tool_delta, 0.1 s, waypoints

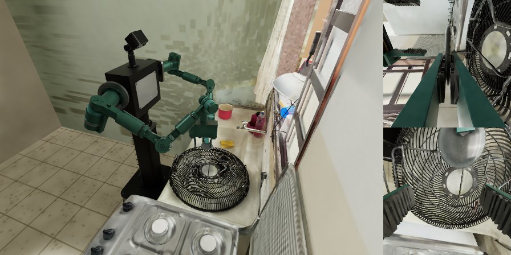R 65 719 872, 2 100 7, 100 -1 -9, 79. L 97 776 960, 4 5 -100, -1 100 5, 5. Camera 962, 0 56 83, 100 0 0

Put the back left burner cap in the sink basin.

R410465477501500501501 L436519401480499501495
